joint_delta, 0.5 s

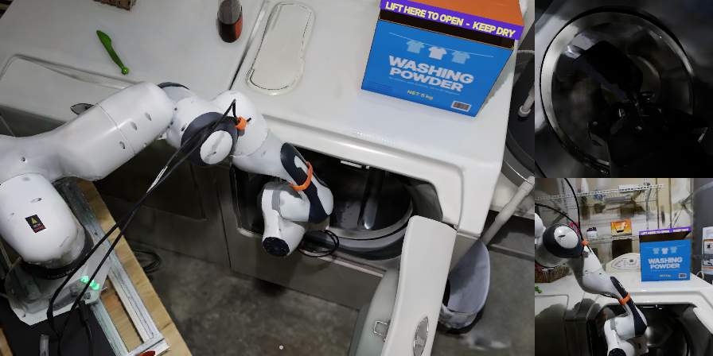R joints 6 86 -18 -84 144 119 -130, 662 -15 -307, 74 44 -50, -27 88 38, 13. Camera 110 -576 1113, 27 40 -87, 83 -56 0

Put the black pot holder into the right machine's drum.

R501590519656465597566488
